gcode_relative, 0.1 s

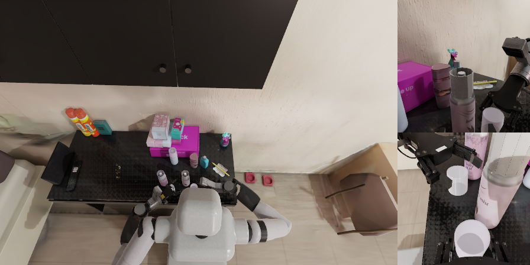R 285 42 35, 11 86 -50, 99 -13 0, 50. L 281 140 95, 66 -73 -21, -74 -67 0, 70. Camera -100 29 1291, 55 -1 -84, 2 -100 2

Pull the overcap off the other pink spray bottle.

T1 G91 G1 X-0.1 Y0.0 Z-0.3 A0.0 B0.0 C0.0 S9.4
T2 G91 G1 X0.0 Y0.0 Z0.0 A0.0 B0.0 C0.0 S70.4
